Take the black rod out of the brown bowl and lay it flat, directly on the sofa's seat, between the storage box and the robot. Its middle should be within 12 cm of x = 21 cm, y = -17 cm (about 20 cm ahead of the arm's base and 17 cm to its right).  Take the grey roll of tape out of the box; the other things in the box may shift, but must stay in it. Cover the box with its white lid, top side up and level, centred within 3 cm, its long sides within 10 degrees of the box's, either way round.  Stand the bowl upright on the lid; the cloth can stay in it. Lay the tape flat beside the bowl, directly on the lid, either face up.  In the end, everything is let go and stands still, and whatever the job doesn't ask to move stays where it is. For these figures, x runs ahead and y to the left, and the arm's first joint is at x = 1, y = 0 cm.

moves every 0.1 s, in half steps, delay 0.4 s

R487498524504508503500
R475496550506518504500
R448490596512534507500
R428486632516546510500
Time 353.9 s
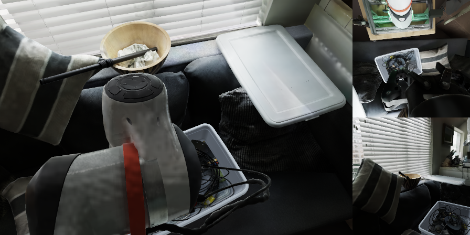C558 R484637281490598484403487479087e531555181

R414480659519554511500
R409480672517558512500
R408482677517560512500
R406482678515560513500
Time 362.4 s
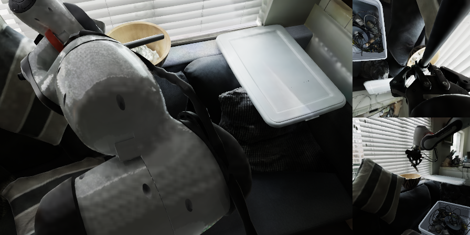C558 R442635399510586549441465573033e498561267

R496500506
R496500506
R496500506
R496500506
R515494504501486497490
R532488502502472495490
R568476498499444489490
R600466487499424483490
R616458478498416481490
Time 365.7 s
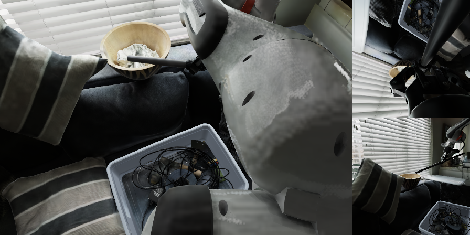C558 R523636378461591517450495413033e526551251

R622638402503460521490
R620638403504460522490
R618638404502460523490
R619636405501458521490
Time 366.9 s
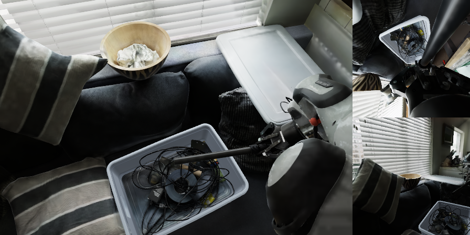C558 R577693335438578491510497401033e559571263

R535650417498482510490
R522652421499486507490
R512656423498488505490
R506658424497488504490e559612470
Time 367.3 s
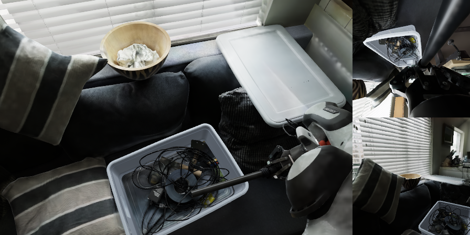C558 R589715322435574481525498403033e571587266

R503658423497490504490e558616463
R501656424499492503490
R487646431
R474636437501496502490e536602459
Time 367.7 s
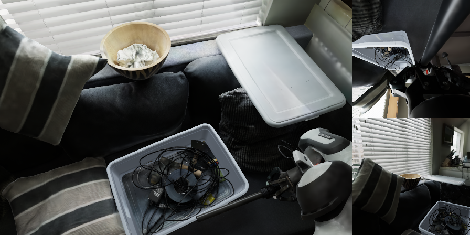C558 R592740307434571475533498405033e581603264

R449616449e529584459
R431602458
R418590464
R406584461e518554463
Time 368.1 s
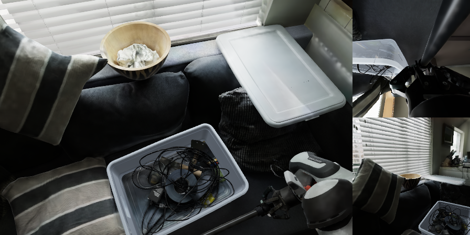C558 R591760296434570473535497406033e586616261

R405574463e517552461
R406568465
R425556474
R441546479
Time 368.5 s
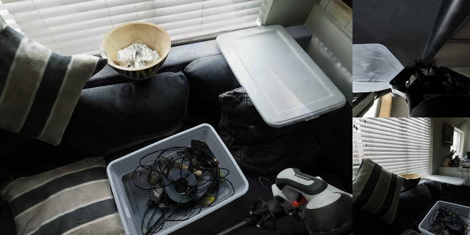C558 R582777289434570473537499407033e589627257

R462526490e507530472
R478512495e508518476
R487500500
R492496502
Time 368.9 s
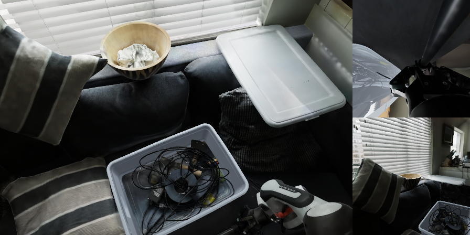C558 R569789284434570473537499407033e590634253

R492496502
R489496501
R487496502498500501515
R488498499498500501515
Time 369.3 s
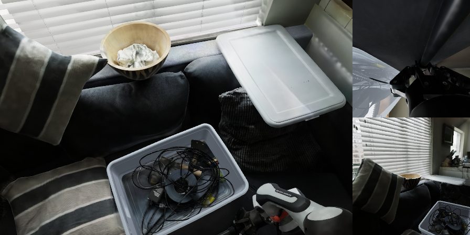C558 R568791283434570473537499407033e591637251

R492498497499500503515
R496500495498500501509
R500500496
R501500497
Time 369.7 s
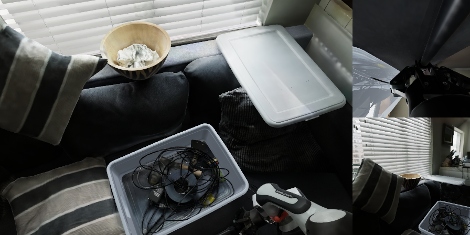C558 R567790284434570473537498407039e591637250

hold
hold
hold
hold
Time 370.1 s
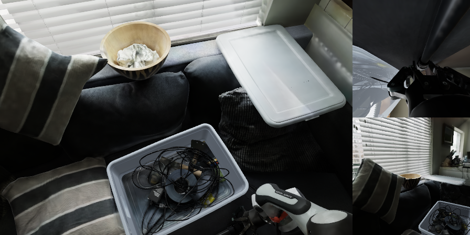C558 R566790283434570473537498407048e591637250

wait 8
R518488505
R532474511
R559450525
R581426534e511466481
R595408541e514460478
R602402542
R595396541505502496500
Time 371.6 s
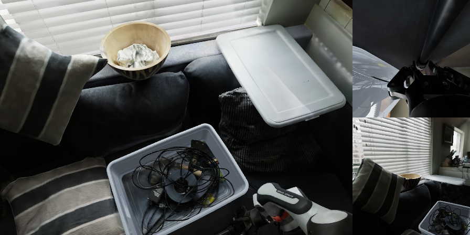C558 R570788284434570472537497407048e591636250

R586394541506502490500
R562374546515500475500e510378460
R540354547519500462500e498332450
R502344550525496450500
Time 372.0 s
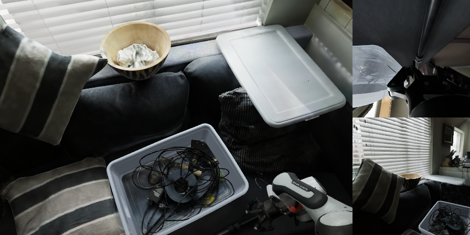C558 R583777290435570471538497407048e592631249

R471340545530490446500
R420364545529476450511
R383390547529464455511
R351422554527452463517
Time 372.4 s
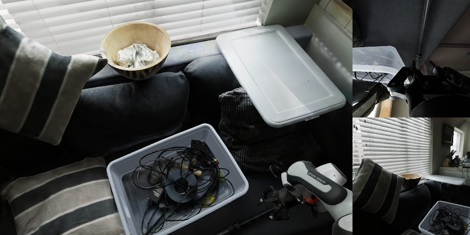C558 R595761300444580477537498407048e593618246

R336446561526446466509
R330460566524444466516
R333466569524444466508
R338474560520448464513
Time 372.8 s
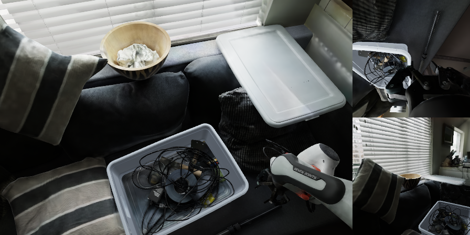C558 R588743312468593485548503412059e587595246

R343482553517452461506e346438618
R345490541512458456509e325446621
R342496536511462453500
R339504526508468447505
